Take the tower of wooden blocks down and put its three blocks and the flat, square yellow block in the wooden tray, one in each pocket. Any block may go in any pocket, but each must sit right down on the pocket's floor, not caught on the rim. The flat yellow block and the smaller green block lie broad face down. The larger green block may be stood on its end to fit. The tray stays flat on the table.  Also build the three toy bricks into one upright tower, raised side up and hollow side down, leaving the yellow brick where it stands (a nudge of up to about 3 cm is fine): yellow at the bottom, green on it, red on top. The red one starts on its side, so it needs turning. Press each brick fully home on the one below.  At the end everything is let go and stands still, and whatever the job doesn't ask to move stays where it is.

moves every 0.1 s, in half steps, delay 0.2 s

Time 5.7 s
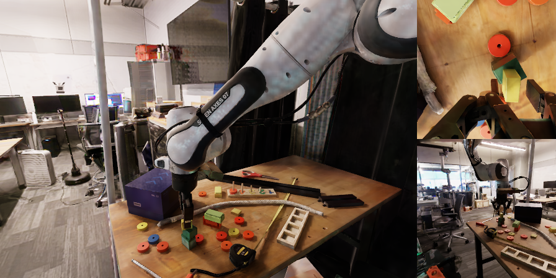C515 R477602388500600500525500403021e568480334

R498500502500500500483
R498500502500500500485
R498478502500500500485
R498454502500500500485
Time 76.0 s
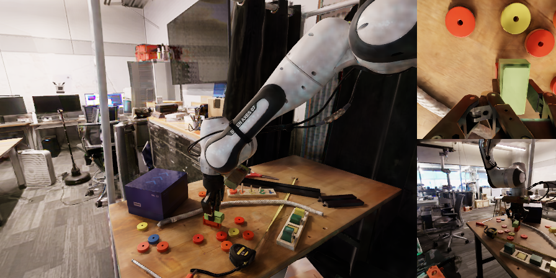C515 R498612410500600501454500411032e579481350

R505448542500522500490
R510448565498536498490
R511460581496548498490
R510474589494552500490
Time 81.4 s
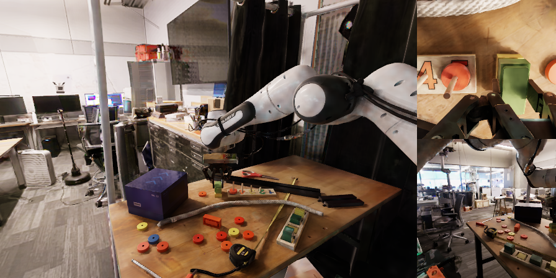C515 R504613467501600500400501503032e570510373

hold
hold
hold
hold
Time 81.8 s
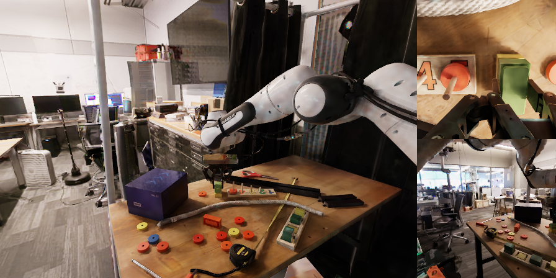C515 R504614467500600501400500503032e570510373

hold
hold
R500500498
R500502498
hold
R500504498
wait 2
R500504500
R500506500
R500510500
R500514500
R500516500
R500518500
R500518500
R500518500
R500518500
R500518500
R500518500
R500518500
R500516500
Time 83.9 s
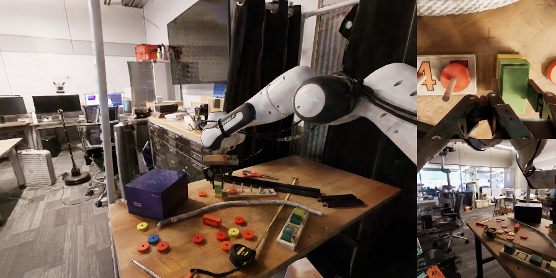C515 R504614467500600501400500503032e570510373

R500510500
R500510500
R500510500
R500510500
R500510500
R500510500
R500510500
R500510500
R500510500
R500510500
R500506500498502500540
R500500500498502500540
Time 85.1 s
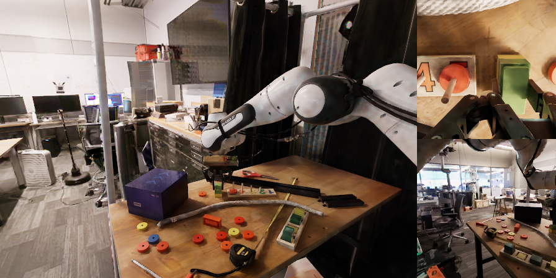C515 R504615467500600501400500503032e570510373

R500478494498502500540
R497452490496502500540
R492438463484508501533
R492432435472516502525
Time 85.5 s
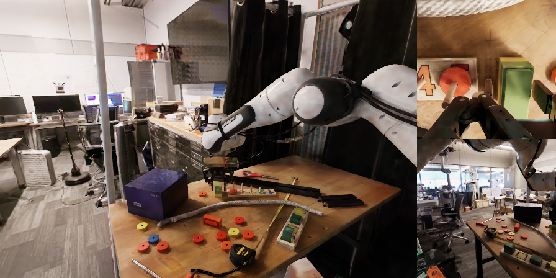C515 R504616466500600500400500503060e570510373

R492436413460520503517
R490442403456524503508
R491448399454526505500
R493454399454526505500
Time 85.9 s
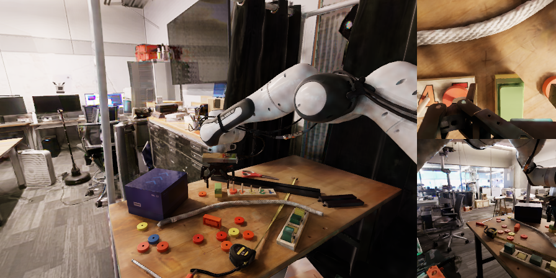C515 R503612455497598482401499511081e571509372

R493456399453526507500
R495456399453526507500
R495458395453526509500
R497458392453526509500
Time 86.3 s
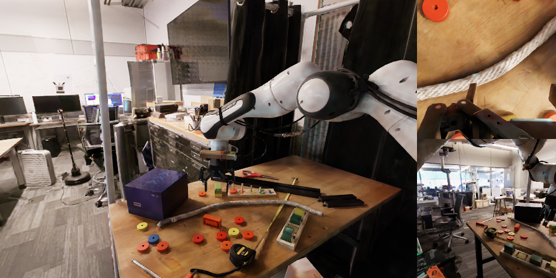C515 R501611441490592462403498522081e573508373

R499460394455526509500
R500458402459522507500
R502456414466518506500
R503458426474514504500
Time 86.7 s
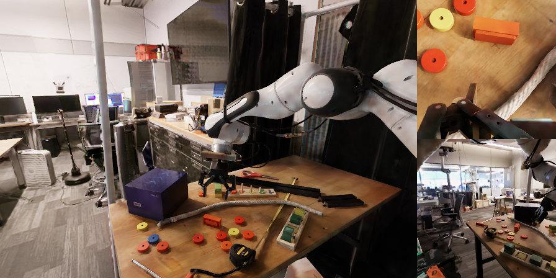C515 R499611429479582446406498534081e576507374

R502460436478512503500
R502462446482510501500
R501462454486508501500
R500464462488506501500
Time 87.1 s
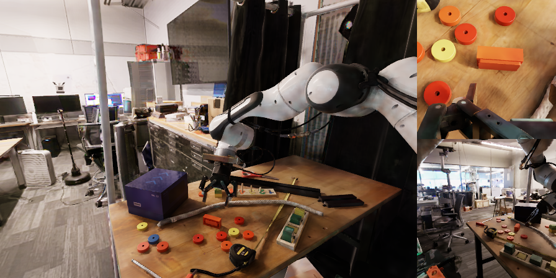C515 R499612422474576440407498538081e578506374

R500464466490506501500
R500466468492506501500
R500466470492506501500
R502464476494506500500
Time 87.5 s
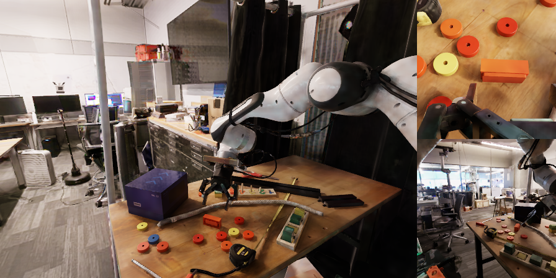C515 R498612418472573437408499540081e579505374

R501464482
R501462488
R499462490
R499462490
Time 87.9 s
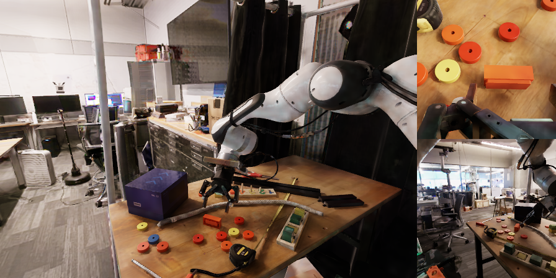C515 R498613416471571436409500541081e579504374

R499462492
R501466492e518482495
R502476494
R506490496
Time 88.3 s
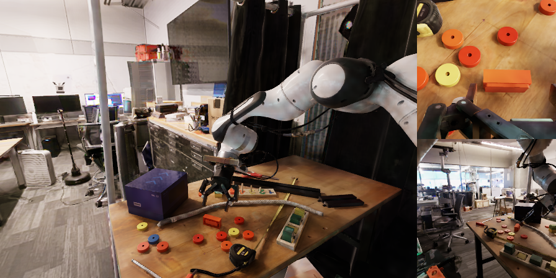C515 R498609415470571436409499542081e580503373

R508502499
R506508500
R502508500
R500506502
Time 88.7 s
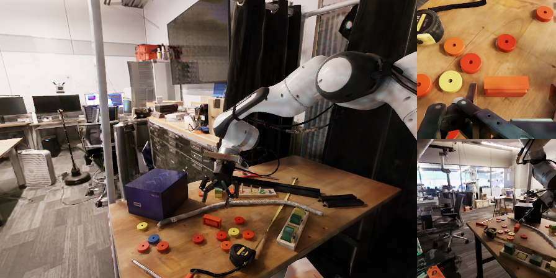C515 R499607414470571436410500543081e582501373

R498504504
R498502504
R496502504
R496502504
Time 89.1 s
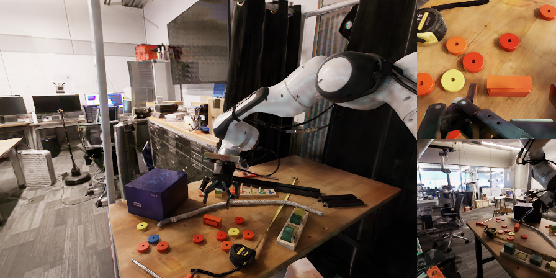C515 R499608414471571436409501542081e582501373

R496502504
R496502504
R496502504
R496502504
R492518499
R490530493
R489538489
R491540487
R493534488
R495528490
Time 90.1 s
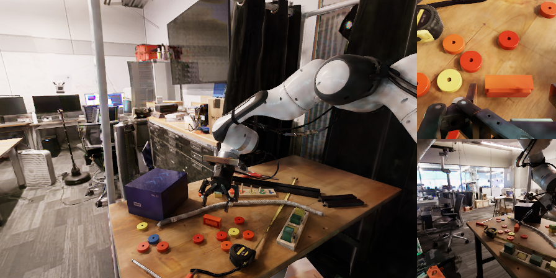C515 R497612413470570436410501543081e581503374

R497524490
R499516492
R499516490
R499518490
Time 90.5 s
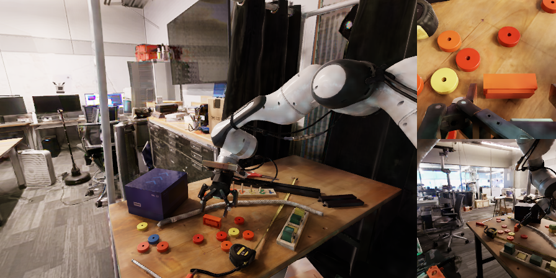C515 R496616412470570435410501543081e581505375

R501518488
R501516488
R503510490
R503506492
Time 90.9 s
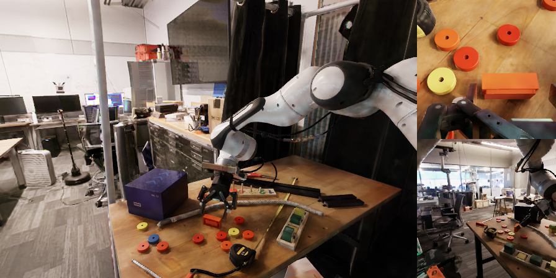C515 R496617412470570435410501543081e580506375

R505504492
R505504492
R505504492
R504500494
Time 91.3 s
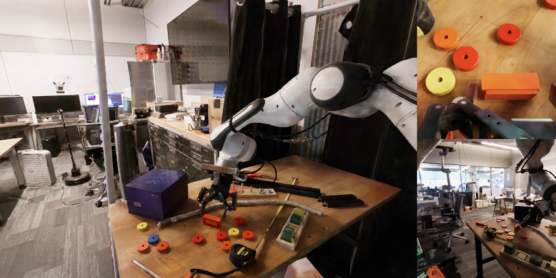C515 R496618411470570436410501543081e580506375

R506498496
R506496498
R506494500
R506494500
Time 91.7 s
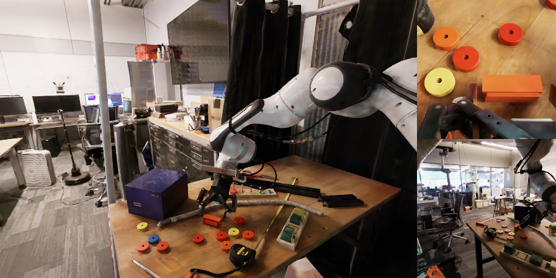C515 R496619411470571436409500542081e580505375

R504496500
hold
hold
hold
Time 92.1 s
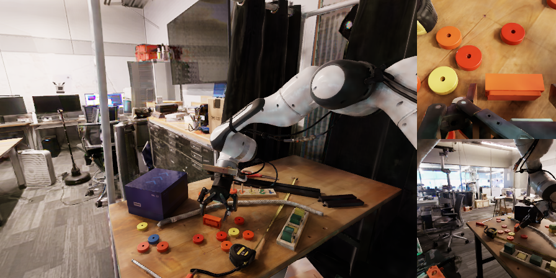C515 R497618411471571436409500542081e580505374

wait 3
R496500502
R496500502
R496500502
hold
R498500502500502502460
R498500502500502502460
R498500500500502500460
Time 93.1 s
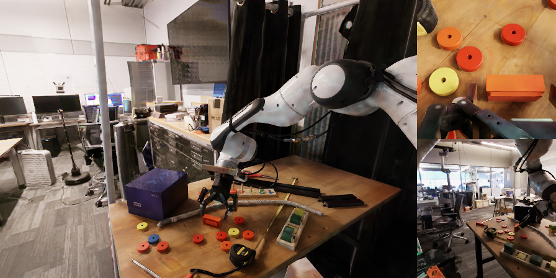C515 R497618411471571436409500542079e580504374

R500500500500500500460
R500500498500500500460
R500500498500500500460
R500482498500500500460
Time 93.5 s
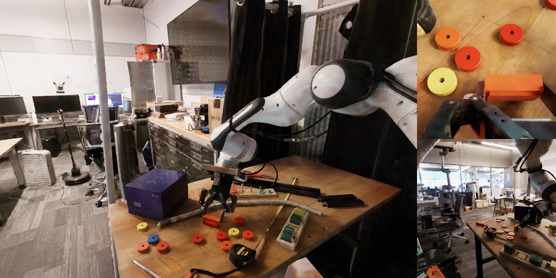C515 R496618411470571436410500543064e580504374

R502466498
R502436498
R502412496
R505390492
